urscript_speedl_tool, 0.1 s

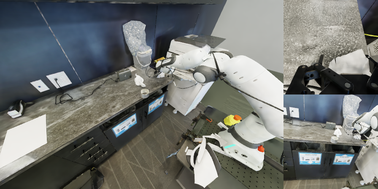R 198 597 996, -29 80 52, 82 -7 57, 88. Camera 637, 0 70 71, 100 0 0

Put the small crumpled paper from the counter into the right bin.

speedl(in_tool([-0.031, -0.063, -0.026, 0.00, 0.00, 0.00]), a=5)
rq_move(0)
